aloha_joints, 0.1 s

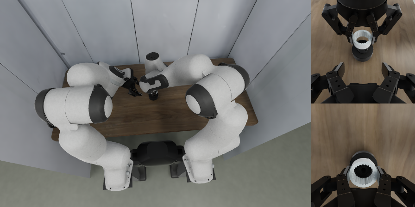R joints 12 5 16 -137 -2 142 75, 437 -11 79, 0 0 -100, -100 0 0, 47. L joints -17 -1 9 -145 -59 132 83, 436 80 107, 0 -65 -76, -100 0 0, 72. Camera -174 10 1039, 47 -2 -88, -8 -100 -2
[-0.292, -0.023, 0.164, -2.527, -1.023, 2.297, 1.449, 0.85, 0.215, 0.091, 0.284, -2.393, -0.034, 2.483, 1.308, 0.55]

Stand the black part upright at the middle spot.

[-0.292, -0.023, 0.164, -2.527, -1.023, 2.297, 1.449, 0.85, 0.221, 0.097, 0.285, -2.384, -0.053, 2.477, 1.331, 0.08]
